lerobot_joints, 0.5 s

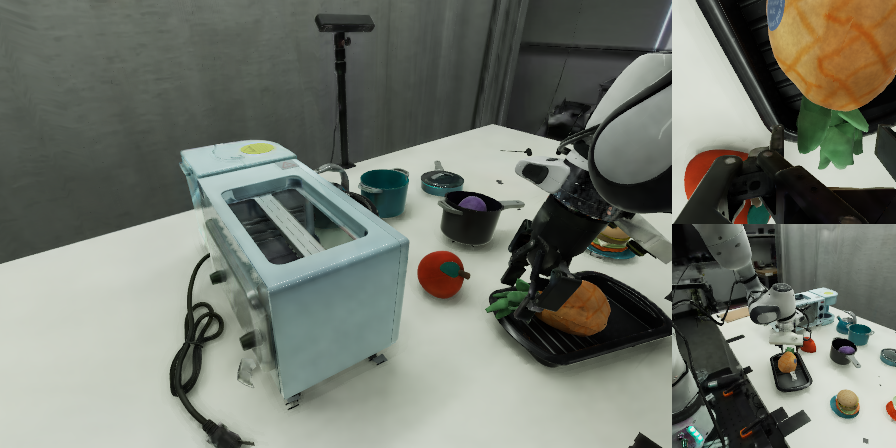R joints 0 9 14 -150 35 170 -68, 465 99 57, 18 18 -97, -74 67 -1, 66. Camera 283 560 445, 70 -50 -52, -59 -81 -2
{"j1.pos": -0.2, "j2.pos": 8.6, "j3.pos": 13.7, "j4.pos": -149.8, "j5.pos": 34.8, "j6.pos": 169.6, "j7.pos": -67.9, "grip.pos": 79}

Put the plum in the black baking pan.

{"j1.pos": -1.1, "j2.pos": 1.4, "j3.pos": 6.9, "j4.pos": -142.4, "j5.pos": 12.7, "j6.pos": 154.2, "j7.pos": -32.0, "grip.pos": 79}
